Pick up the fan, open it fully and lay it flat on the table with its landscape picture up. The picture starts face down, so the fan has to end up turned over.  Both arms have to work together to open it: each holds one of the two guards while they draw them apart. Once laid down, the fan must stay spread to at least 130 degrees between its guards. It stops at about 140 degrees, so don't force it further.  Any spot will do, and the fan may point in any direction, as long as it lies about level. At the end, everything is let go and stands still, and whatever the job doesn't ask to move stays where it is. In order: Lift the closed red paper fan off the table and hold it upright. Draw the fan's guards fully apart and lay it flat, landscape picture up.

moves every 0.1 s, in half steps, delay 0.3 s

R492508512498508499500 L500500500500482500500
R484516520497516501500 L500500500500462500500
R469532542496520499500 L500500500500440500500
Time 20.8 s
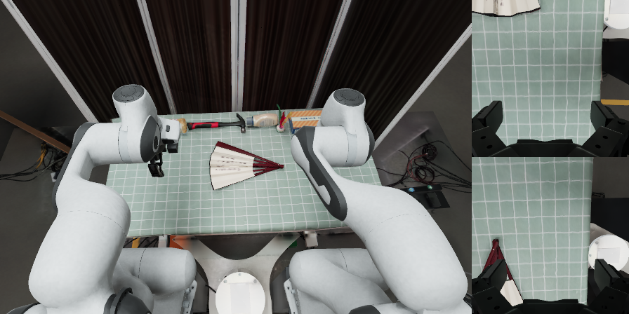C560 R567707358501600499504499400085e569621240 L441705359501600501504501400085e444620241

R456548557494522501500 L502500501500426500500
R448556566492520502500 L503500499499424497500
R442562572491518503500 L503500499499420497500
R440564575491518503500 L503500499499418497500
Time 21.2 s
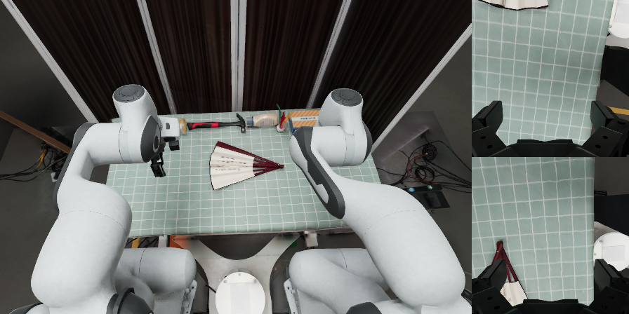C560 R565708361502600501497501400085e568619244 L441705359500600501526501404085e446620241

R442560572491516503500 L503500499499422497500
R442560572491516503500 L506500499499420497500
R440562571492516504500 L506498499499418497500
R441560569493516503500 L504498498499420497500
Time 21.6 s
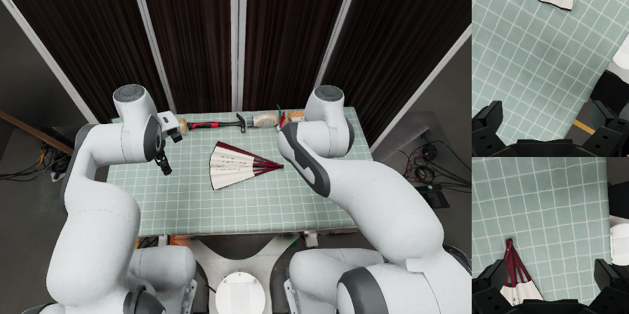C560 R558717370502600499489499401085e567615258 L441705360500600501562501421085e451620241

R440562568493516503500 L504498498499420497500
R440564568493516503500 L503498495499418497500
R444562566495514504500 L503498495499422497500
R444566566493514503500 L504496493499420497500
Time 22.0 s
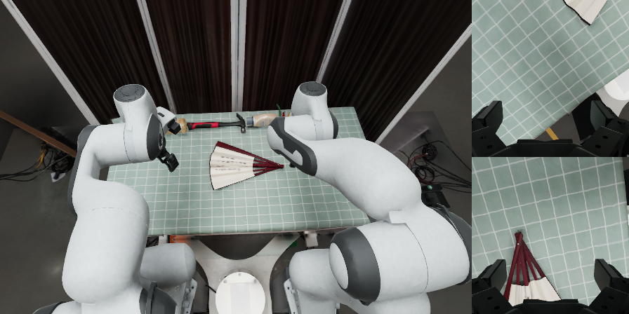C560 R552723379502600497484497401085e566613271 L441705360500600501585500447085e455621242

R445570567493514503500 L504496493499418497500
R446568565494514501500 L506494492499420497500
R448574566494514501500 L505494489498420499500
R451576566496514499500 L505494489500418500500
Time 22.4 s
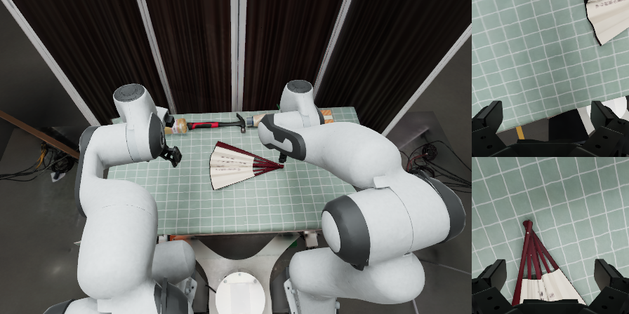C560 R545731387501600496478496403085e565613286 L441706361500600501599500484085e459621243

R456574562495514497500 L505494489500420500500
R459576557495514497500 L505494489501422498500
R464574550495512497500 L503494488499428497500
R468568544497512498500 L503494488499436497500
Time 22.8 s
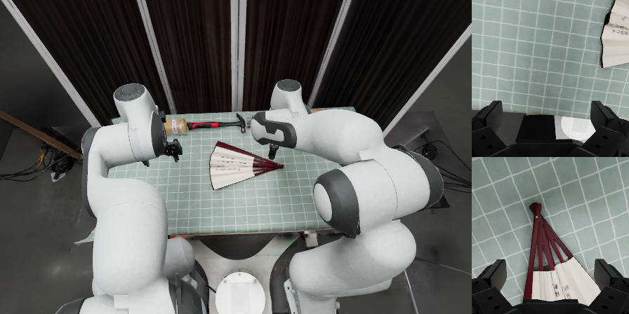C560 R537742396498600494470494405085e563617301 L441706361500600500596500528085e464622244

R474560538497510498500 L502494489498446499500
R482548531498508496500 L504494491500458500500
R487540523498508496500 L506494492500464500500
R490534518498508496500 L507494490501470498500
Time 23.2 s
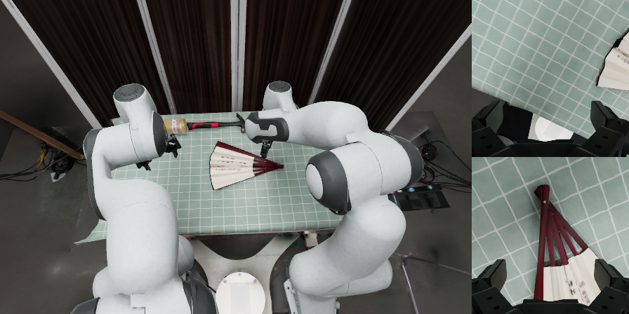C560 R532751402498600492465492407085e562621312 L441706361500600500582500557085e468623245

R494532513499506497500 L507494490501472498500
R495530511501506496500 L507494490501476498500
R496530509501506496500 L507494490501476498500
R496530509499506494500 L507496490498476499500
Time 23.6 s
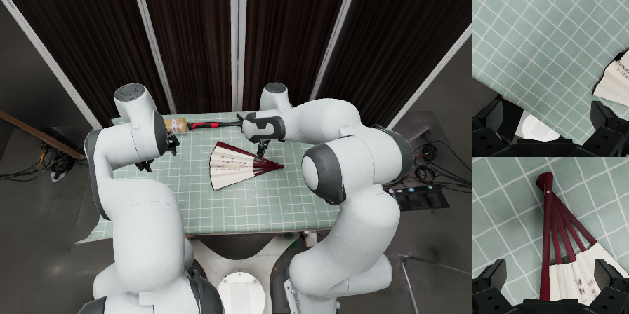C560 R531755404497600491462491408085e562624317 L441706361500600500574500568085e470623245

R498530511498506496500 L507496490498478499500
R501526510 L507496490500484500500
R501520510 L506496492501488498500
R502516508 L506496492501492498500
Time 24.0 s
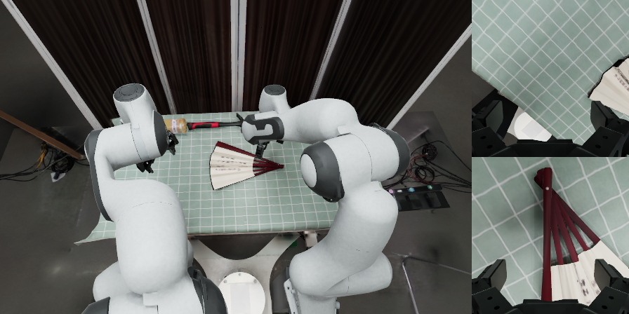C560 R530757404497600491459491409085e561625319 L441706361500600500566500575085e472624245

R502512508 L506496492501492498500
R502512508 L506496492501494498500
R503512507 L504496491
R501512506 L503498492
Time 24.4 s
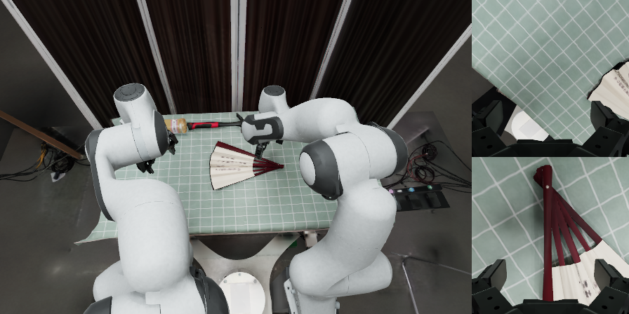C560 R530759405497599490459490409085e561626320 L441706361500600500564500577085e472624246

R499510504 L502500494
R501506503 L499502497
L499506497
L498506499
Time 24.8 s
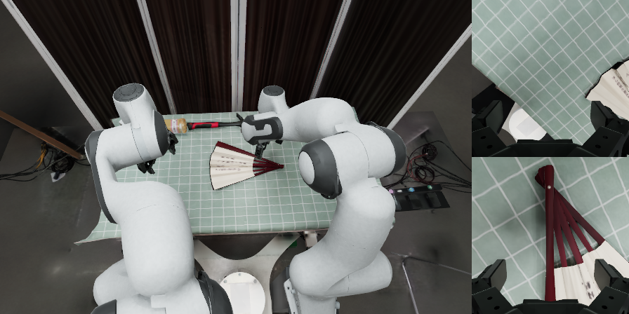C560 R530760405498600490458491410085e561627321 L442705360501600501563499578085e474625245

R501496498 L498506499
R501496498
R499496497
R499496497
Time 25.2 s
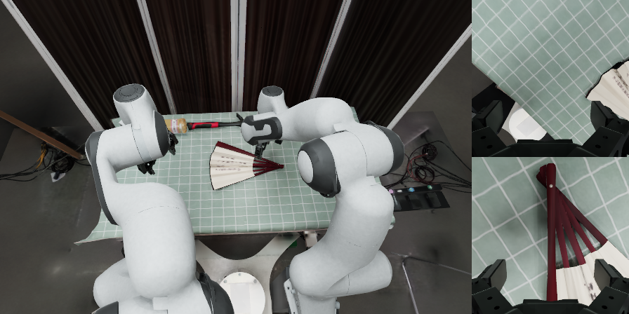C560 R530761406499600490458491410085e561627322 L441705359501600500562499578085e474625244

R499496497
R499496497
R499496497
R504512493501498498460
R507528490501498498460
R507530490503498499460
R507540486500500500463
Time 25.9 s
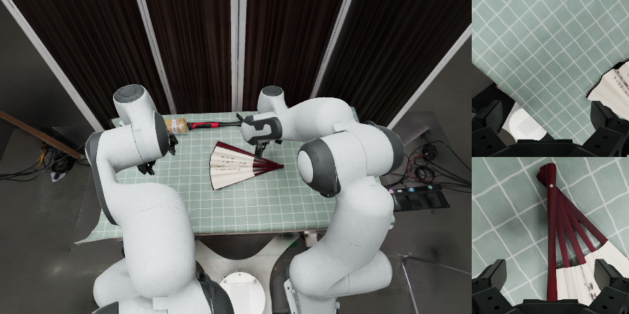C560 R530761406499600490458491410082e561627322 L441705359501600501562499578085e474625244

R507544486500500500478
R506544487500500500489
R506536492
R503532492
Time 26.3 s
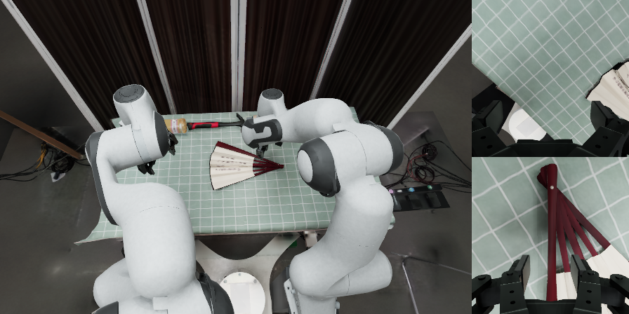C560 R530763405499600491459492409035e561628322 L441705359501600501562499578085e474625244

R503528495
R502528494
R503524495
R503526492
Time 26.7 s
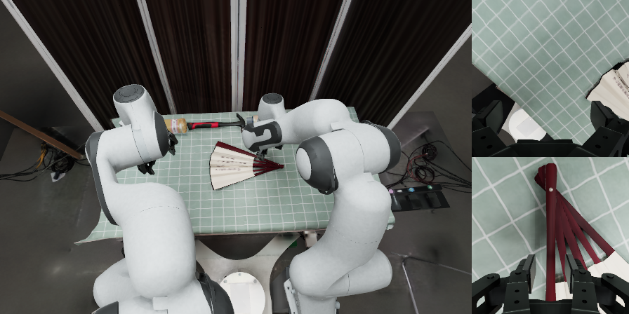C560 R531768404499600492459492409030e560629324 L441705359501600501562499578085e474625244

R504526493
R503522495
R503518495
R503514495
